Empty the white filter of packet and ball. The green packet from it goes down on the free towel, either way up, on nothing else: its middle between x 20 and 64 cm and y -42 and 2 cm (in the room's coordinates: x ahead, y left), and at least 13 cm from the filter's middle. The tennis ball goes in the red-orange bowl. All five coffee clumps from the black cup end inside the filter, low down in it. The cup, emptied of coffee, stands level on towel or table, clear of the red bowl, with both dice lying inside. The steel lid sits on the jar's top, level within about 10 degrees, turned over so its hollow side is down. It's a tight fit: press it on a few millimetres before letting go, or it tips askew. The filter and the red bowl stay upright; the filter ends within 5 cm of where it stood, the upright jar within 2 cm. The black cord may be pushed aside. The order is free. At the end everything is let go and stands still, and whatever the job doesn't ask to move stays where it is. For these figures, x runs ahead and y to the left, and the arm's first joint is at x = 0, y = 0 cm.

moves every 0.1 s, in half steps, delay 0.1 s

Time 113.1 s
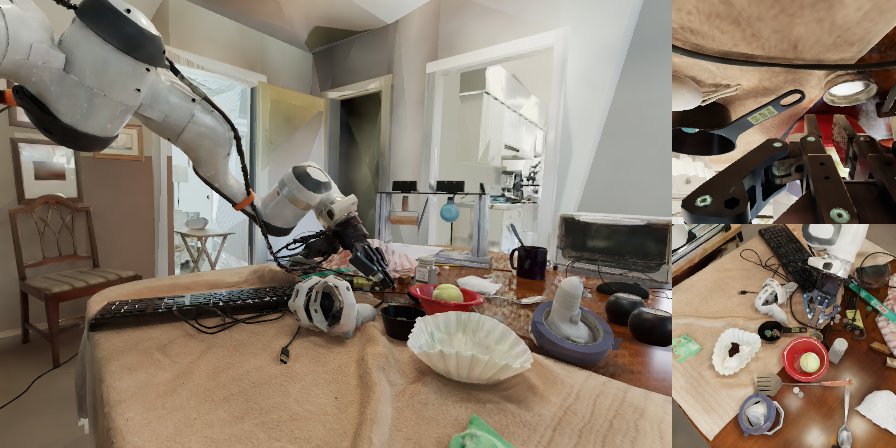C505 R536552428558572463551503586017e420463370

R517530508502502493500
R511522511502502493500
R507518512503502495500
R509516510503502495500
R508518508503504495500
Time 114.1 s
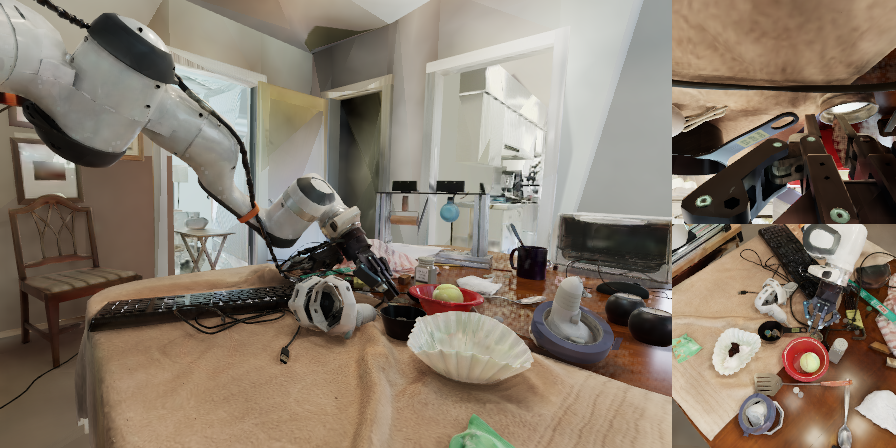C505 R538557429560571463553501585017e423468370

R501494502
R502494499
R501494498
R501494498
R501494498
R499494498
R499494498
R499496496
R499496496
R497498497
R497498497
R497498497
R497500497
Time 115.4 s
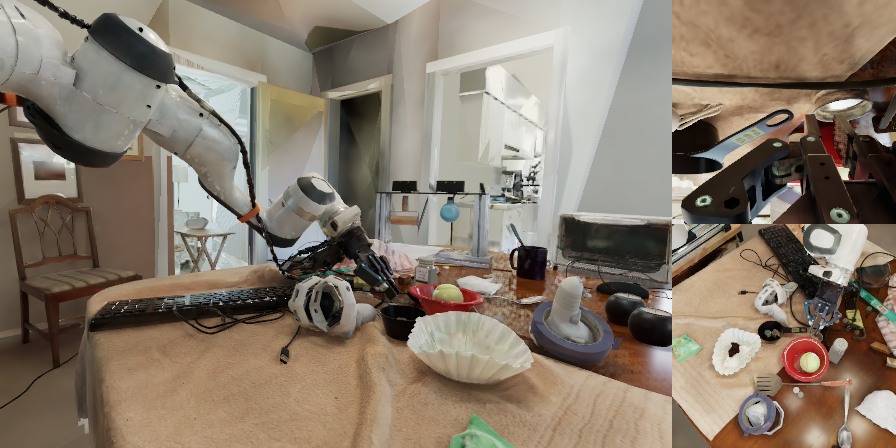C505 R539556429560571463552500585017e423468370

R495500497
R496502499
R496502499
hold
hold
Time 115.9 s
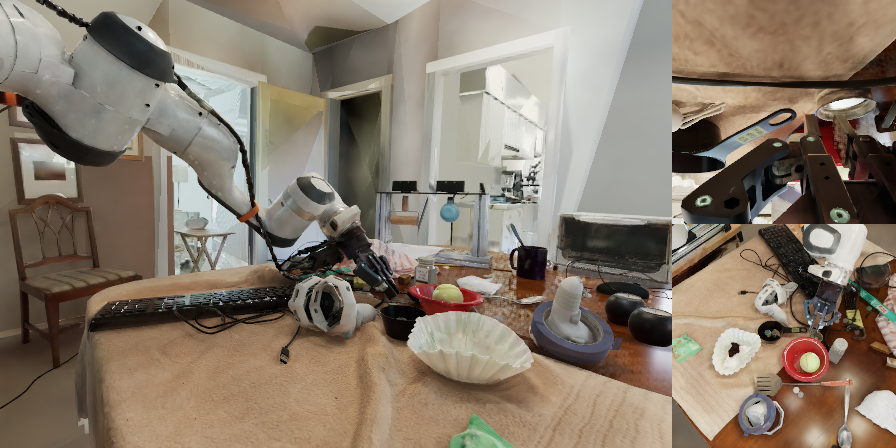C505 R538556429560571463552500585017e422468370

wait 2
R502504499
R506508498
R507512496
R511516495
R513518494
R515520496
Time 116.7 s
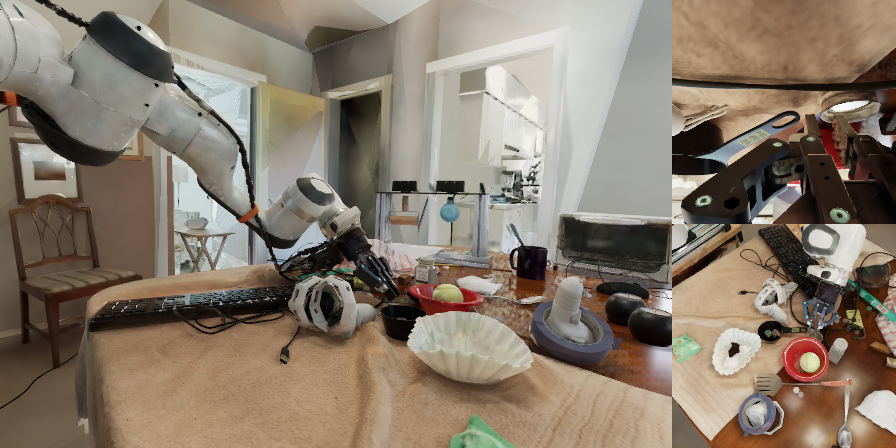C505 R539557428560571463553500585017e422467370

R514516498
R513514501
R511510501
R509510504
R509510504
R509510504
R509508504
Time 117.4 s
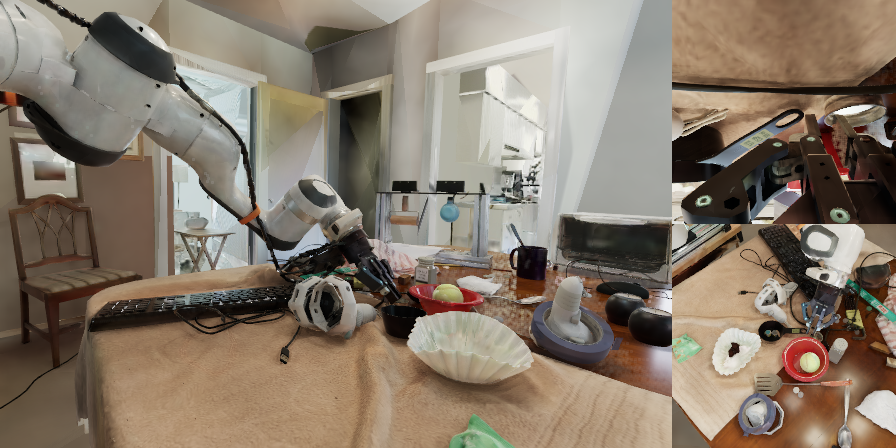C505 R539558427559571463553500585017e423468370

R509508504
R507506504498500499483
R503504505498500499483
R502502506499500498486
hold
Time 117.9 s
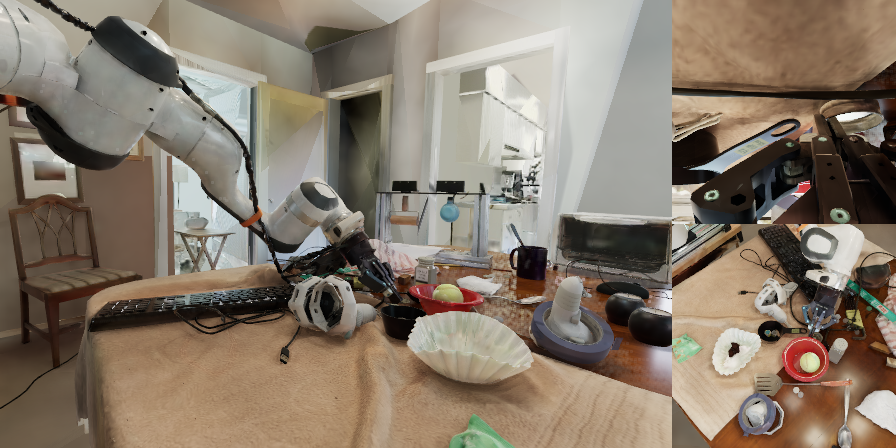C505 R541559428560571463552500586003e424469370

hold
R497498497
R499498496
R499498496
R499498496
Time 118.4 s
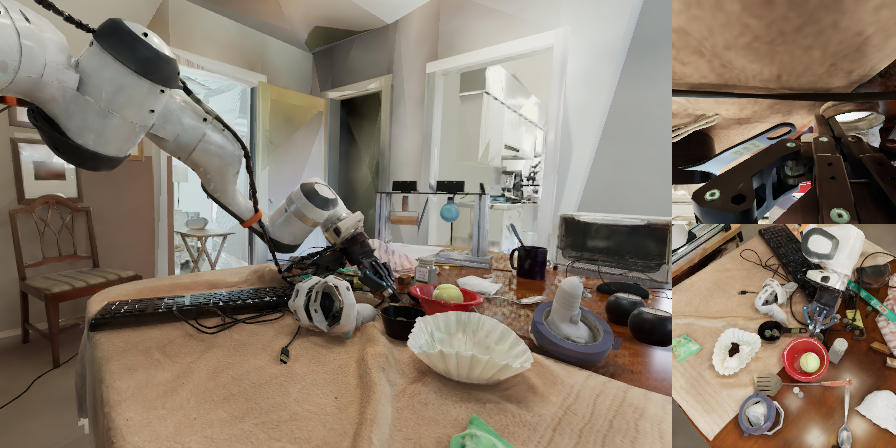C505 R540559428560571463552500585003e424469370

R499498496
hold
hold
hold
hold
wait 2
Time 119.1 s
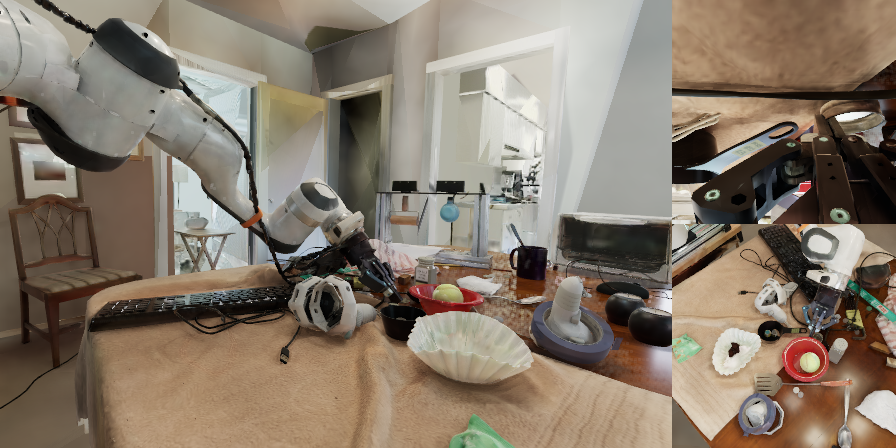C505 R541559427560571463553500585003e424469370

R490482501
R481466499
R469440500
R458422499
R458398490503504510497
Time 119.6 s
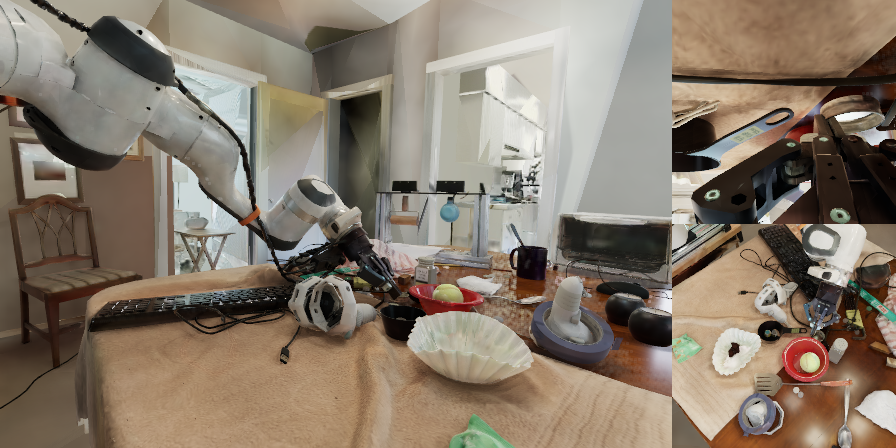C505 R539552429562569463552499585003e422465369

R462384483507506517497
R484390457521514538497
R503404433534520557497
R522426403550524571497
R534444387564528578497
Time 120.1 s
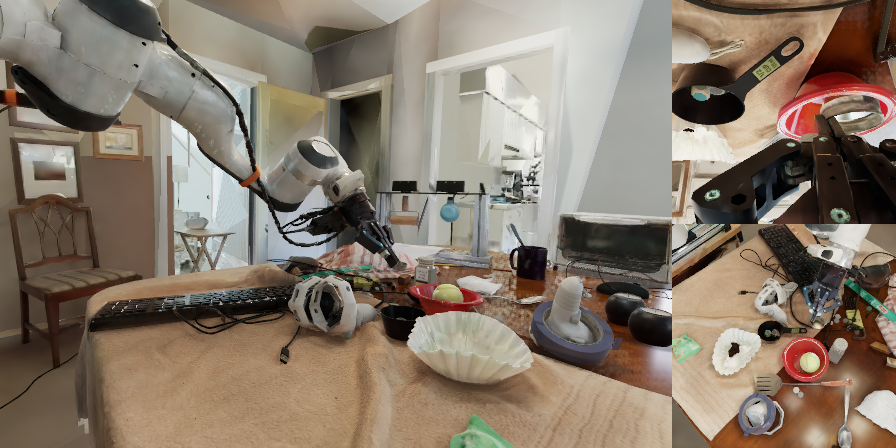C505 R541534420543584467564498577003e426448363

R539460374575528577497
R538468370580530576497
R536472370585530570497
R535472375586530566497
R533474377584530558497
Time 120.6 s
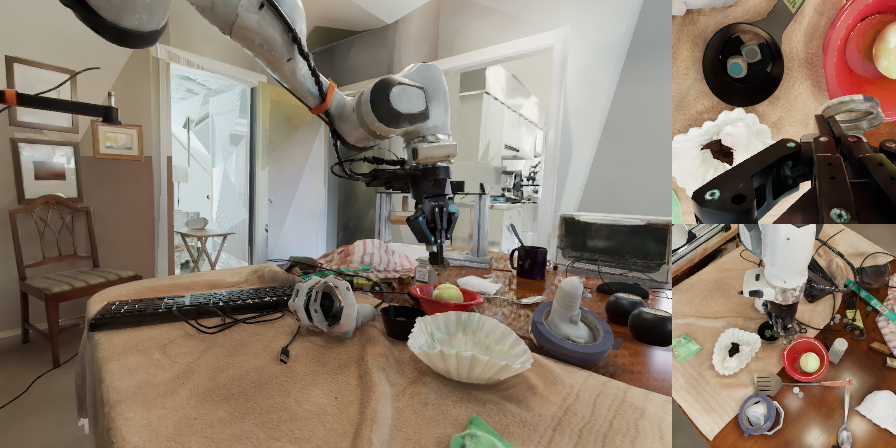C505 R554531394502600502581498559003e447431347

R536476381584530552497
R537488384582528544497
R540500386583528538497
R542514385581530530497
R546526384579532524497
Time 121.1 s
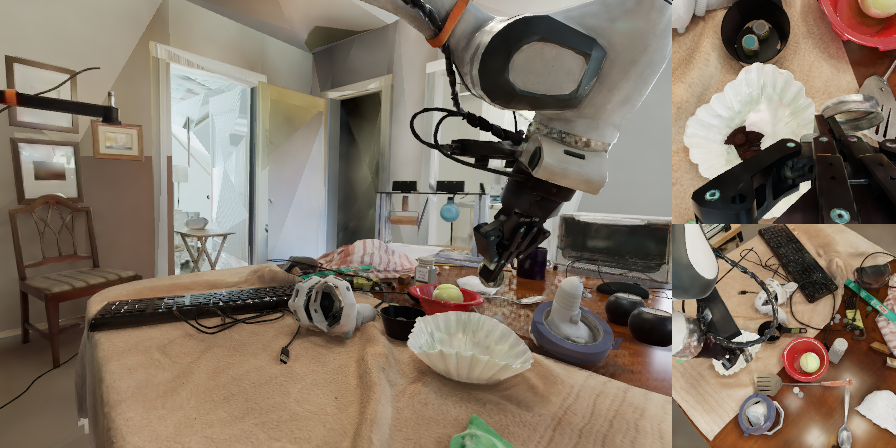C505 R565531365479580556593499536003e469430322

R550536385576532521497
R554546384574532520497
R552556401566526515497
R553564418559522513497
R541578454546514508497
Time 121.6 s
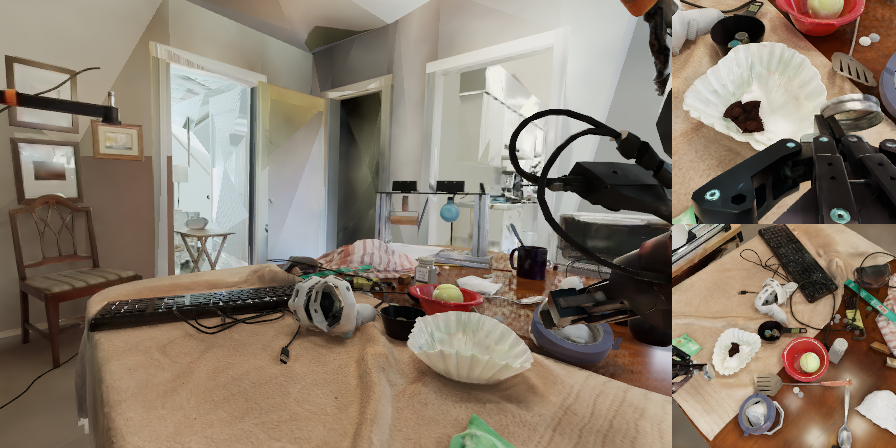C505 R572541342485545588599501516003e483442303

R533590483536508505497
R524588506525502502497
R521582515518498499497
R518562514512498497497
R519546507507498496497
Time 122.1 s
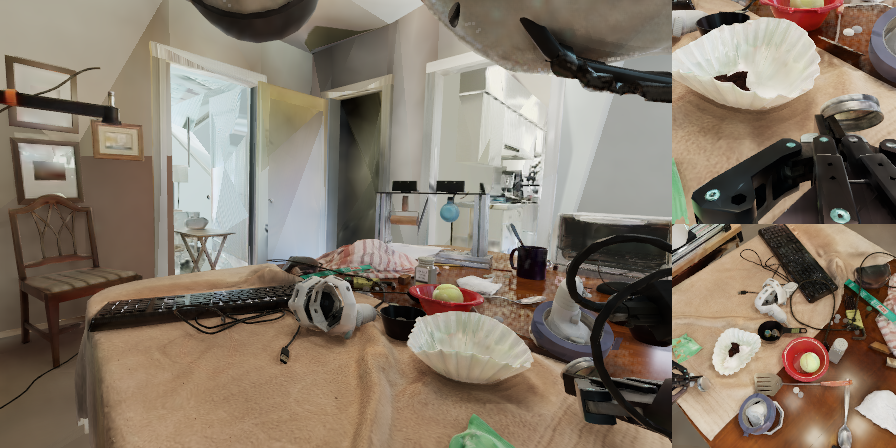C505 R573556341485532593599503515003e490458294

R518524504505500495497
R516510500505500495497
R516508500
R515508500
R513508501
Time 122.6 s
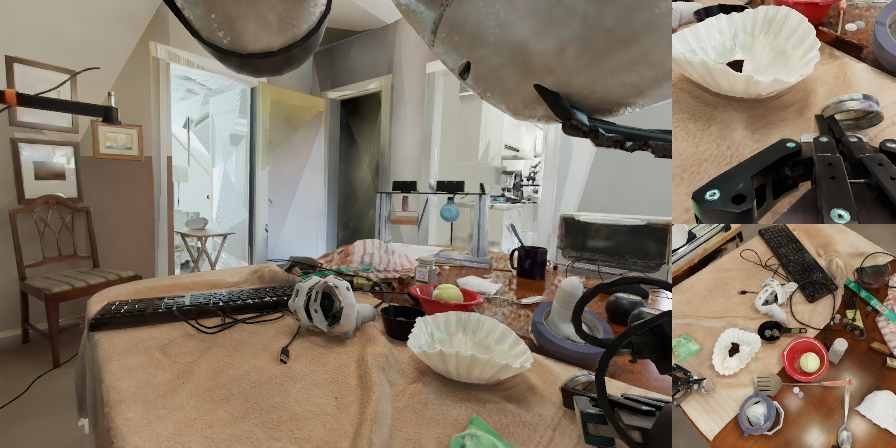C505 R574557341485531594599501516003e491463293

R510508499
R510508499
R508506498
R506506498498502499514
R504506499498502501514
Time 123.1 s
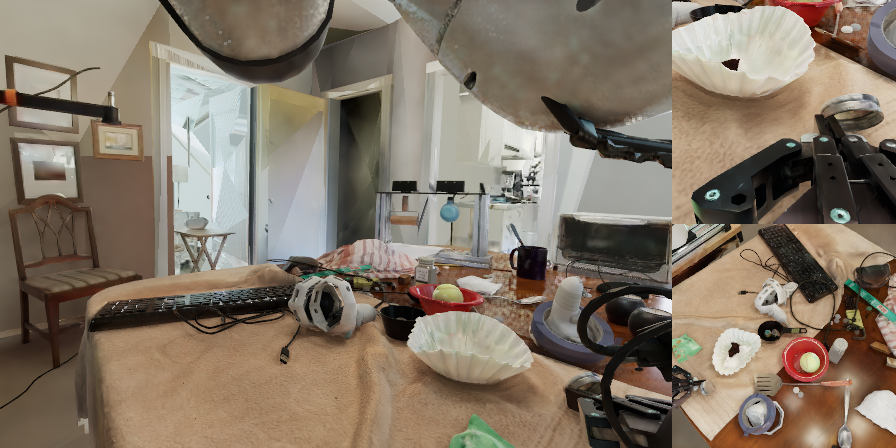C505 R575558341486530594599500515008e491464292

R502504501498502501513
hold
R501496502
R501496502
R498496501
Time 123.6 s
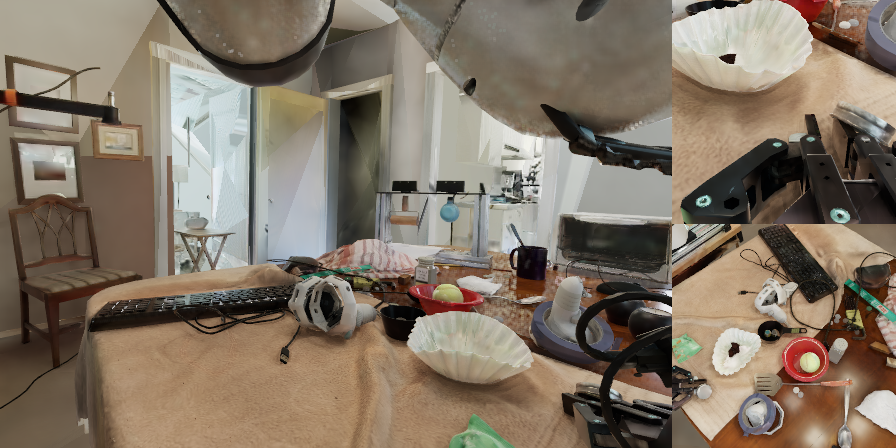C505 R576559341486530594599500514017e491464292

R498496501
R498496501
R498496501
R498496501
R498496501
R498496501
R498496501
R498496501
R498496501
R498496501
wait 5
R502494483
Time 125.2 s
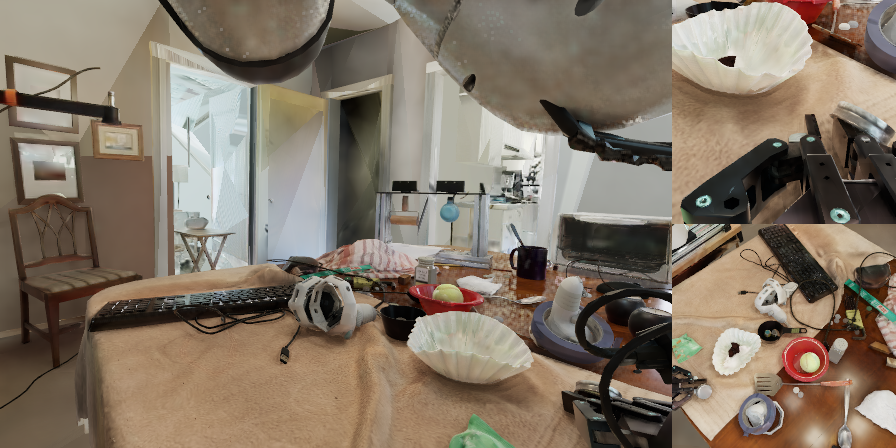C505 R575558341486530594599500514017e491464292

R504488468
R508478446
R508468430
R507458432490492492540
R505452443477484485540
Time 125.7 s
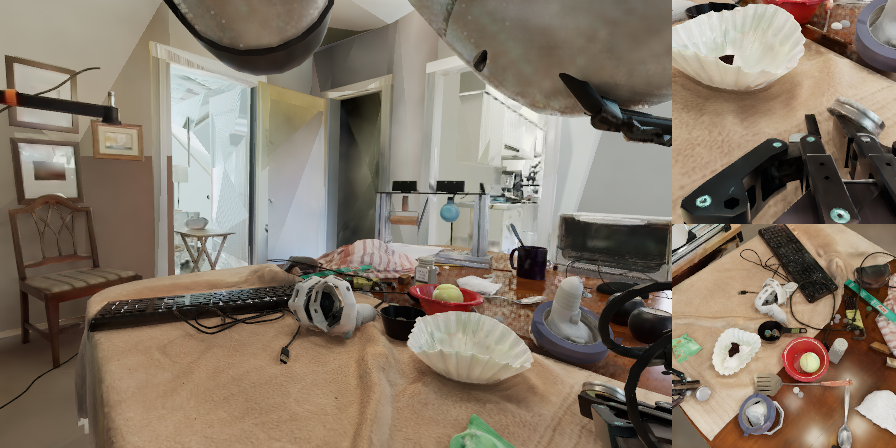C505 R577555334488532594599500512020e490461292

R504448470457472472540
R505446497442464460533
R506452513431460450524
R502456522425458445515
R496466518425458445506
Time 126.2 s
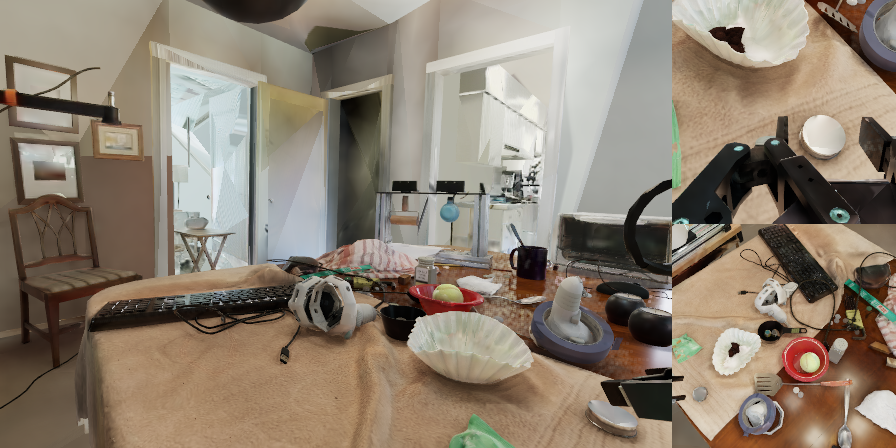C505 R581545332485568572593484535062e485446301

R494476510425456445500
R494488502428456447500
R495496497428456447500
R497504497428456447500
R499506498426456449500
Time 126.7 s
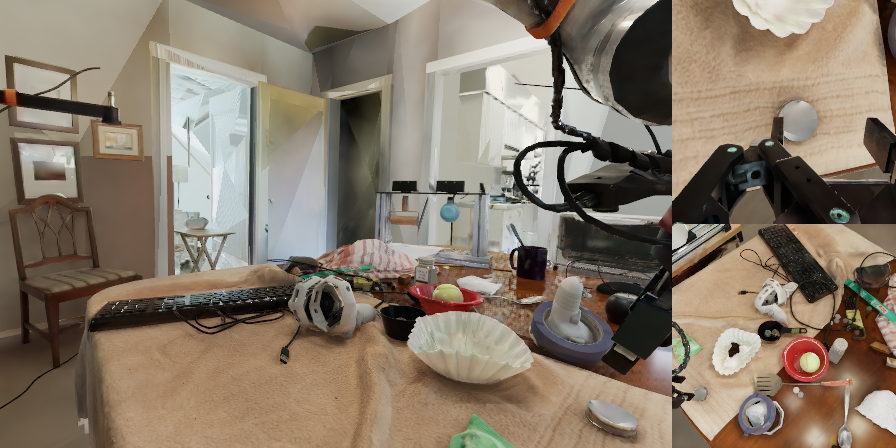C505 R583542336501595530575479563061e472433321

R502506499426454449500
R504506501424454450500
R506506500427456453500
R511508501430458455500
R514528496445468465500
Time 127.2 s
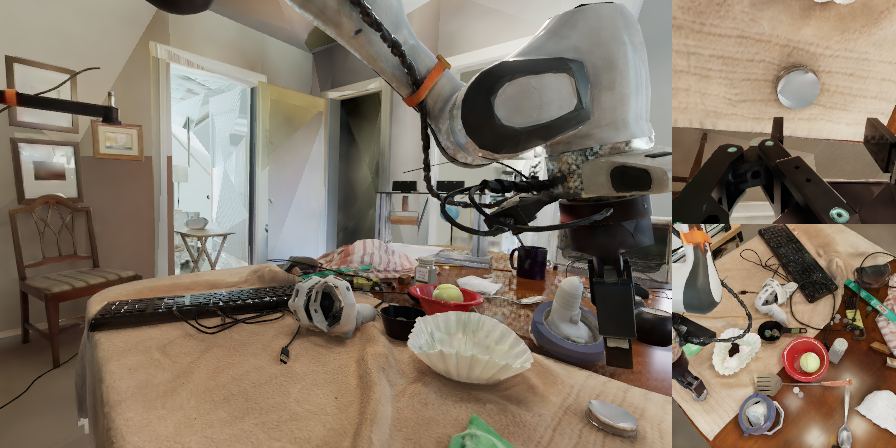C505 R583542338526596494554490584061e461431336

R519546493458478476500
R520540489474486486500
R526524487483490492500
R527508491488492495500
R524498498491494498500
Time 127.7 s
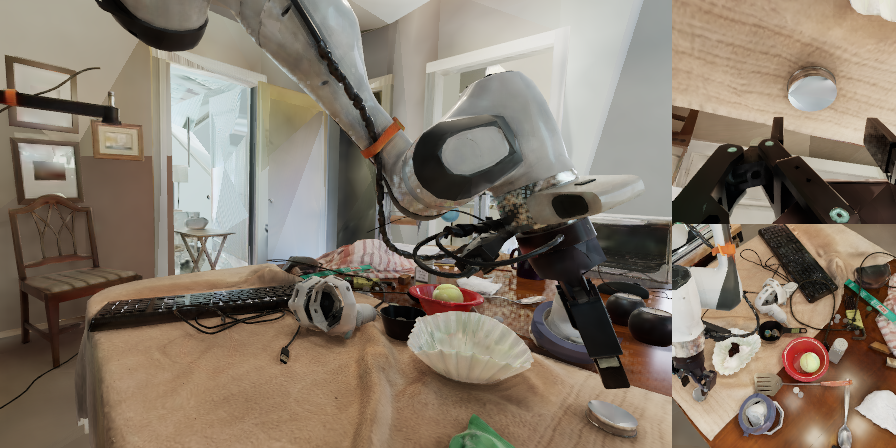C505 R583549336536592482547498588061e456435345

R521496503493494498500
R520498505494494500500
R517500508496494499500
R514502507496496499500
R511504503
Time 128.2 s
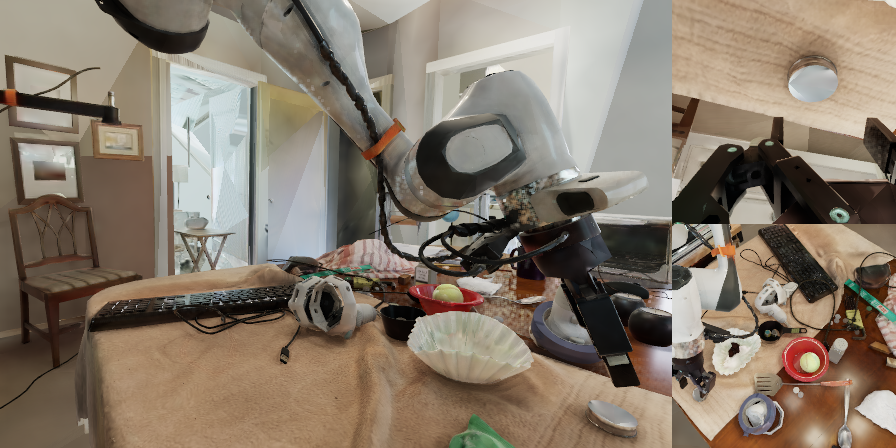C505 R584548337537591481545500589061e457436345

R506506500
R504504499
hold
hold
hold
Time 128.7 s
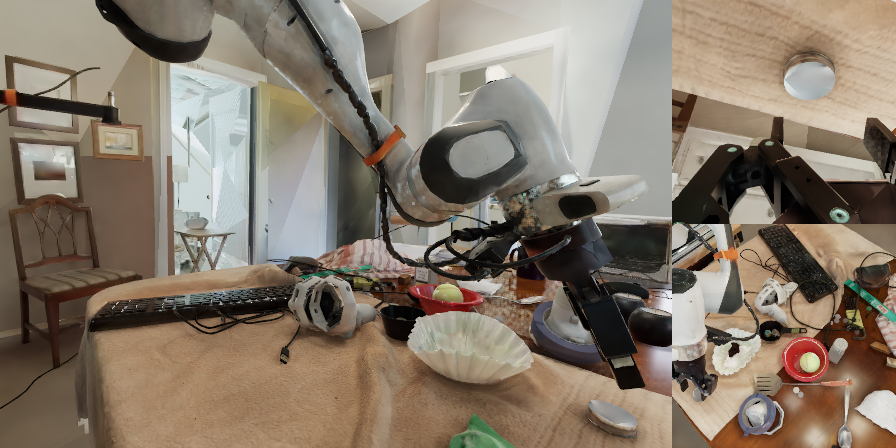C505 R586548337538590480545501590061e457438346

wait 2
R496498501
R496498501
R497498503
R497498503
R491510496
R487520491
R487538491
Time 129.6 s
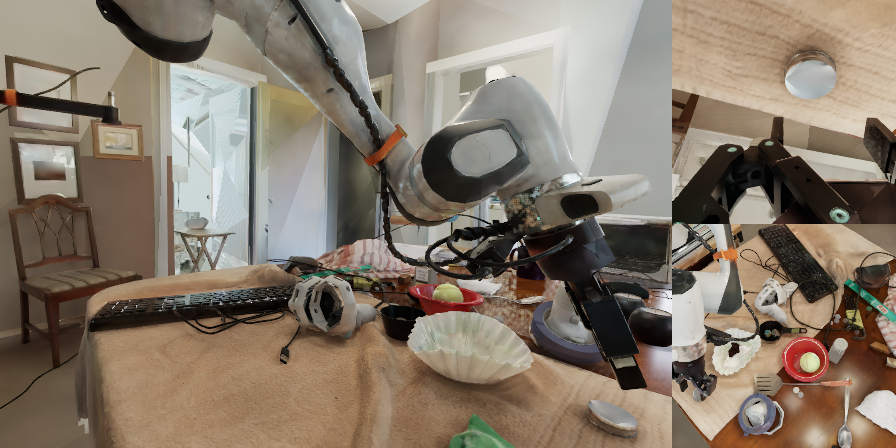C505 R586549336537591480545501589061e458438345

R488554493
R493556496
R499554496
R503548497
R506544498
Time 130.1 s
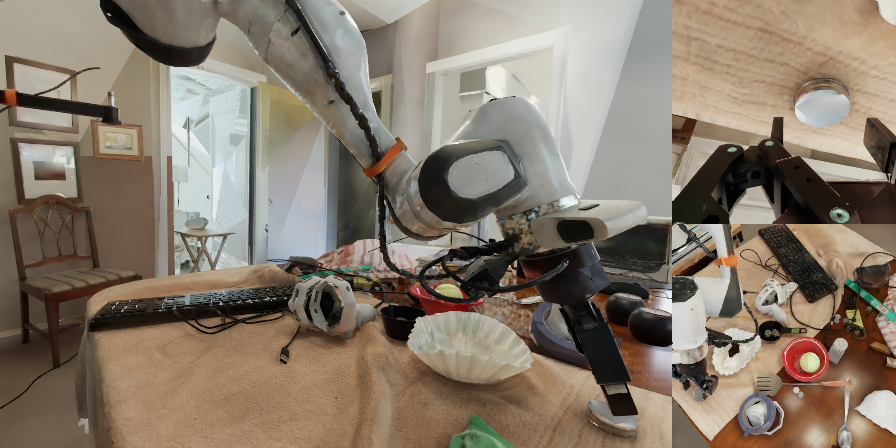C505 R583556335535592480545502589061e459440345

R508532500
R509522502503498495500
R511514503503498495500
R511508503503498495500
R511508503501498496500
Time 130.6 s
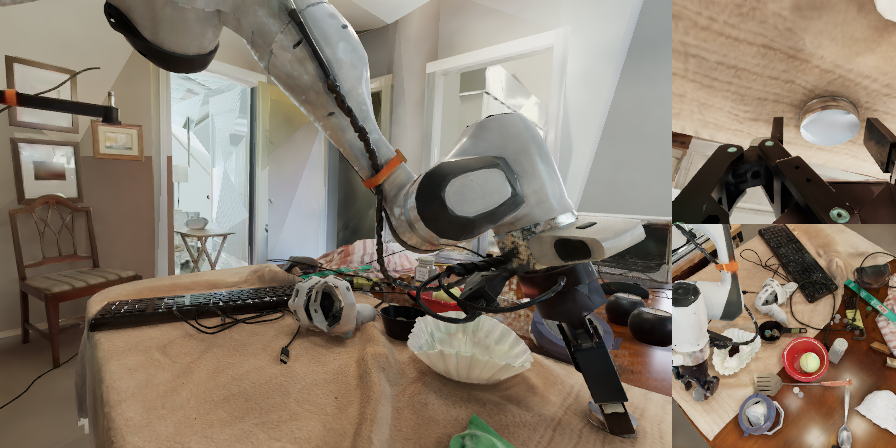C505 R583560335535592480546502589061e460442345

R509508504
R507508502
R506508500
R504504499499498498460
R504502499499498498460
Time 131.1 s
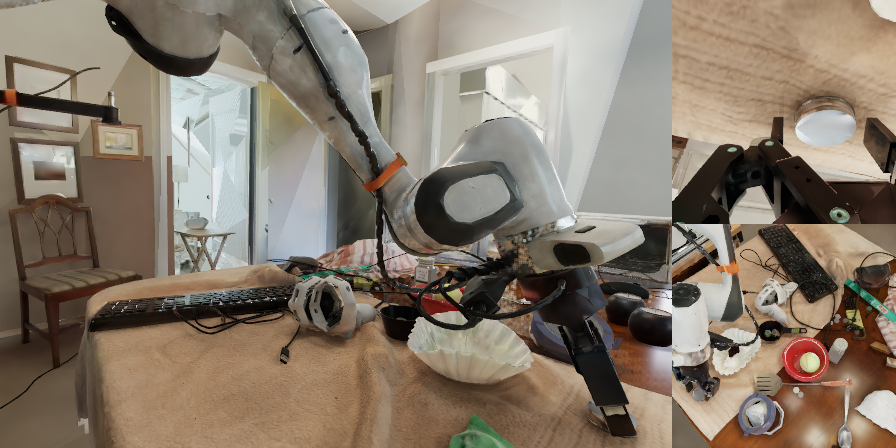C505 R584561335537591481545500589053e461443345

R502498499500498500460
R500498500500498500460
R498498501500500500460
R498498501500500500460
R498498501500500500460
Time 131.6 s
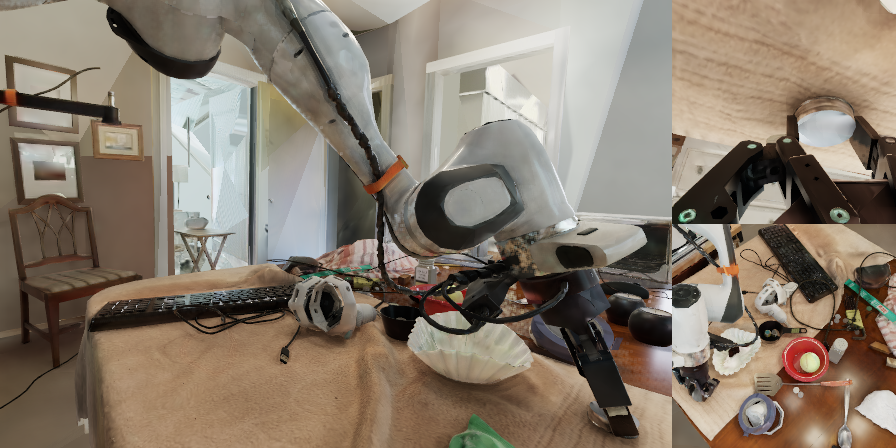C505 R584561335538591481545500590043e461443345

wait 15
R497468503
R495438505500498500490
R491402521501490498490
R484378531499482498490
R470372551500472500490
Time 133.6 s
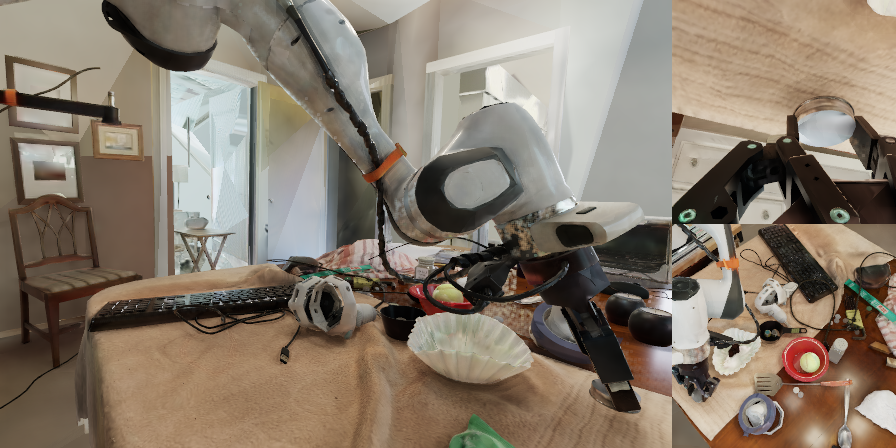C505 R586548340542589484539498592043e457437345

R462374566500466500490
R452398592499458498490
R446420610501454496490
R444448631500448494490
R442470648500444492490
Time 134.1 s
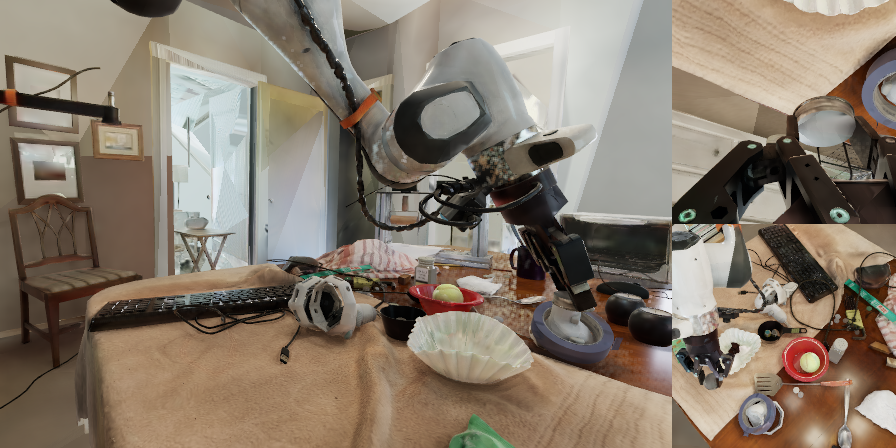C505 R580530362549587498512496599043e449425342

R445482658499442490490
R448486661499440488490
R452486660499440488490
R457484658499440488490
R463482657501440487490
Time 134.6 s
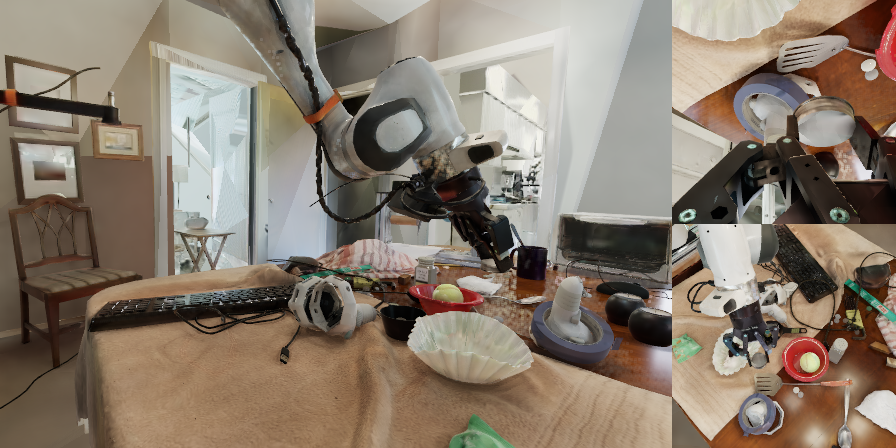C505 R570528392552584516478495597043e447422341

R470480659501440487490
R475482662501440487490
R475484664501440487490
R479490661501444487490
R484500657498448486490
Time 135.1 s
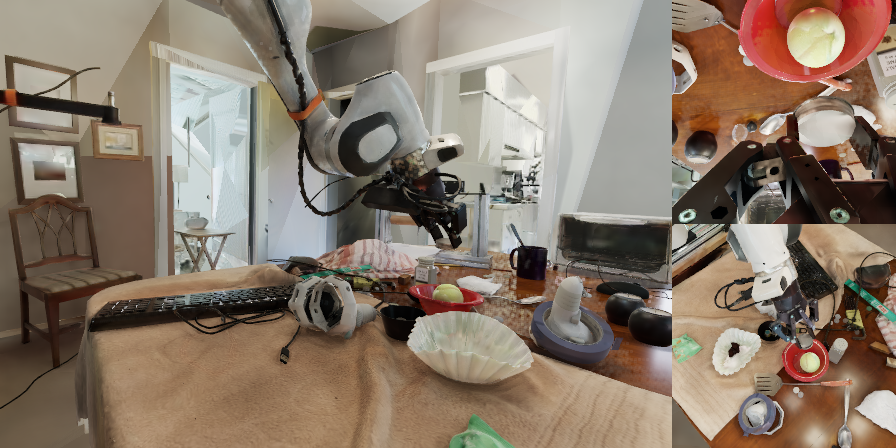C505 R560522427547578540439496579043e451424340

R494522638499462488490
R501546622498474492490
R511552580497486497490
R519548547496494499490
R522538521
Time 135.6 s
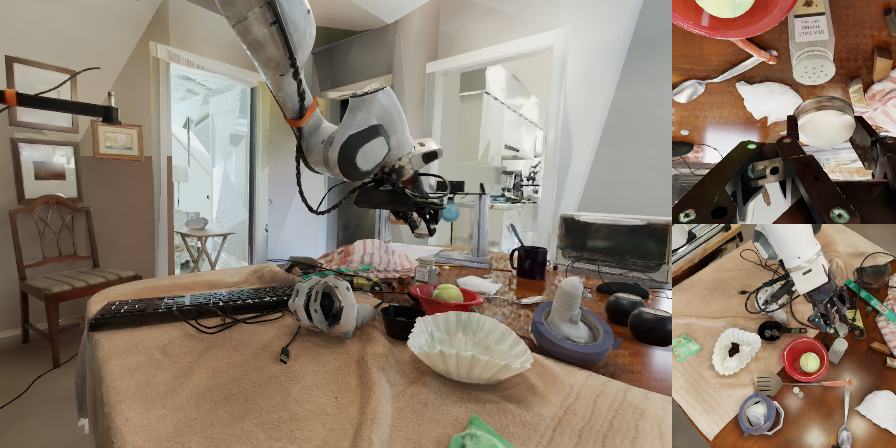C505 R557523444545576547429499570043e454430343

R519530509
R516526504
R513526501
R512524499
R508518500
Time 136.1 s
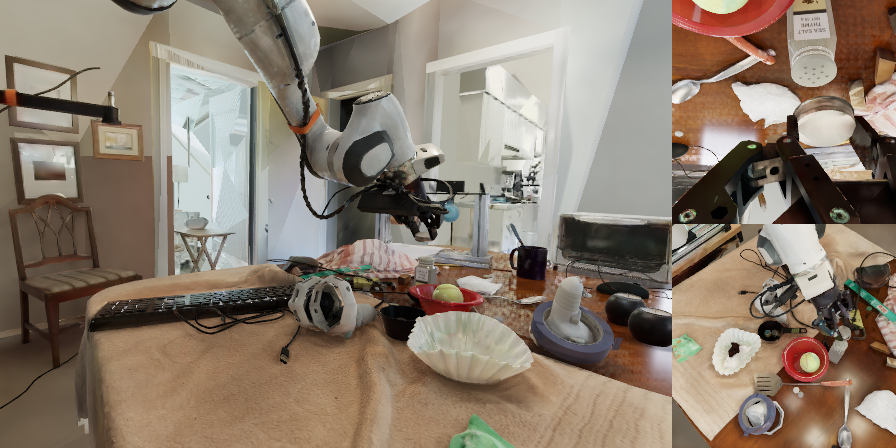C505 R559525445544577546428500569043e455433344

R504510501
hold
hold
R496496501
R496496499
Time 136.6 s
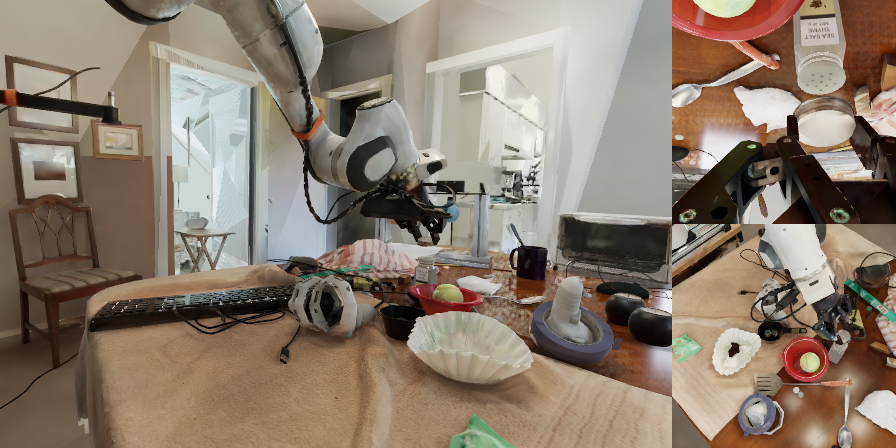C505 R560527445544577546428500570043e455435345

R495498497
R497498497
R497498497
R497500497
R497500497
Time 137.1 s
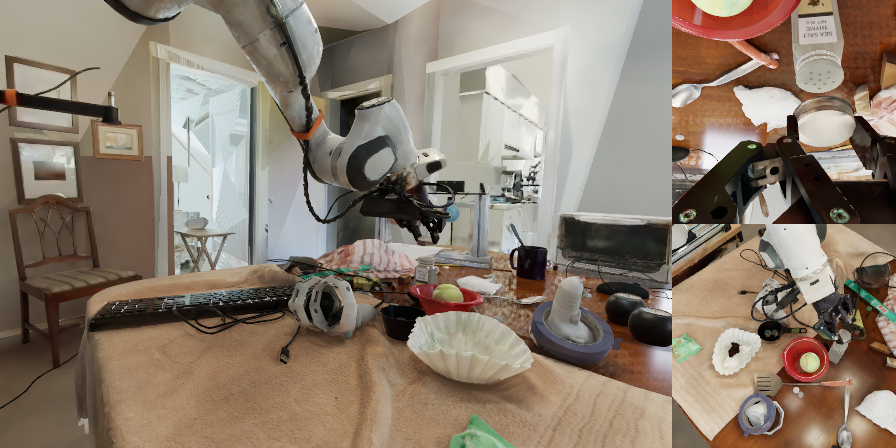C505 R560527445544577546428500570043e455435345

R497500497
R495514497499500502490
R493528496497498503490
R493540496
R495546497497500503490
R498546499
R501540502
R502526506
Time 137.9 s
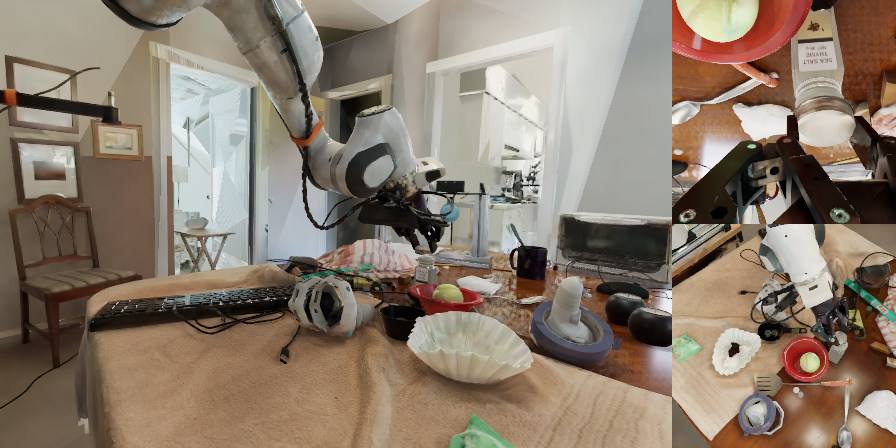C505 R558533444542579544428500570043e456436346

R504514507
R509506512
R513504517
R516504521
R518508520
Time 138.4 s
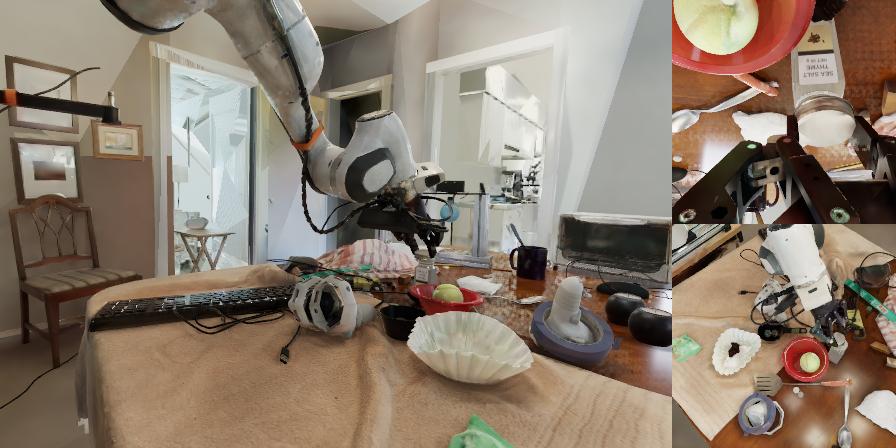C505 R558534444542580543428500570043e456437346

R518512520
R520514520
R517512516
R516510512
R513508511
